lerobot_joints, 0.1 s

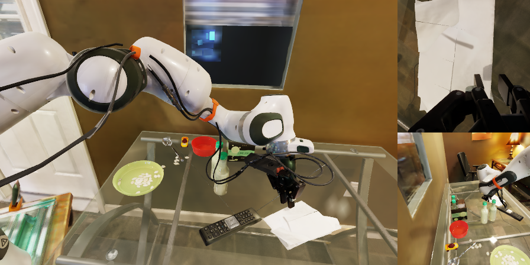R joints 13 63 -21 -65 -4 129 5, 781 -84 31, 5 -37 -93, -1 93 -37, 27. Camera 333 -388 546, 35 80 -50, 92 -39 1
{"j1.pos": 12.6, "j2.pos": 63.4, "j3.pos": -21.3, "j4.pos": -64.7, "j5.pos": -4.4, "j6.pos": 129.3, "j7.pos": 5.4, "grip.pos": 30}

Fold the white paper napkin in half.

{"j1.pos": 12.9, "j2.pos": 58.5, "j3.pos": -20.7, "j4.pos": -68.5, "j5.pos": -4.0, "j6.pos": 128.5, "j7.pos": 4.1, "grip.pos": 30}
